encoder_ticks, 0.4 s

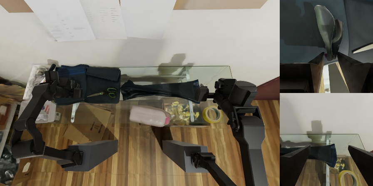R joints 0 69 74 -44 0 0, 350 -349 285, 77 1 -64, 0 -100 -1, 85. L joints 11 105 76 -47 4 13, 382 407 62, 24 -3 -97, -6 -100 2, 24. Camera 135 -37 861, 30 2 -95, 0 -100 -2
2048,2835,2890,1542,2046,2051,85,2168,3246,2908,1512,2096,2198,24

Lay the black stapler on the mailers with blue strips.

2048,2835,2890,1542,2046,2051,85,2168,3258,2882,1549,2096,2197,0
